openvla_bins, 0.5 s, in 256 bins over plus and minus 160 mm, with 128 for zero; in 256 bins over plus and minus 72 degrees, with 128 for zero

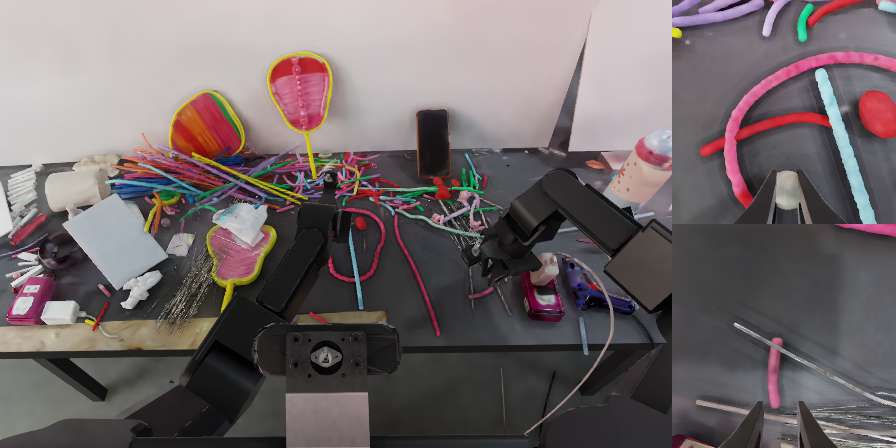R 298 103 812, -18 69 70, -35 -71 61, 19. L -12 12 927, 11 12 99, 99 11 -13, 11. Camera 745, -3 -65 -76

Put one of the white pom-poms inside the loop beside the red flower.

127 128 128 127 128 128 52 129 132 134 128 128 128 71
